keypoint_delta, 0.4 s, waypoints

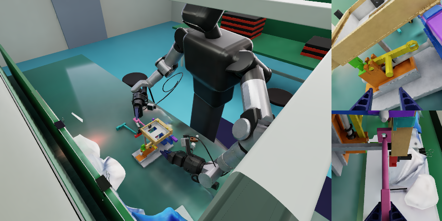R -173 746 779, 14 1 -99, 1 -100 0, 10. L -12 778 570, -74 22 63, 62 58 53, 32. Camera 871, 0 65 76, 100 0 0

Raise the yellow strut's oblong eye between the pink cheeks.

R499500500501490500501510501 L488521506496486502504489506
